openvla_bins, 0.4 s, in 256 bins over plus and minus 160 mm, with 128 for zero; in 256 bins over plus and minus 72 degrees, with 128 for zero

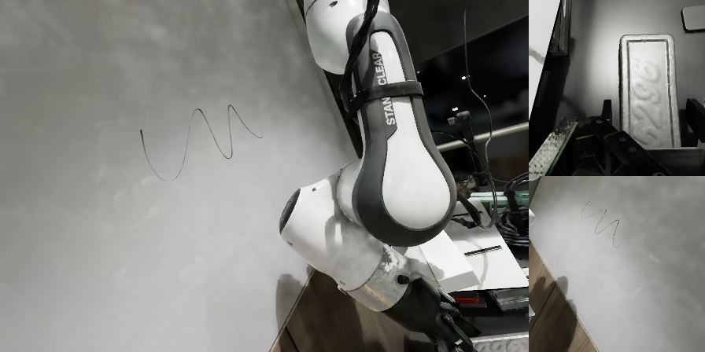R 311 252 360, 81 58 -2, -25 31 -92, 71. Camera 444, -43 -88 -18

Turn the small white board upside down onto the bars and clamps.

95 95 129 130 128 127 200
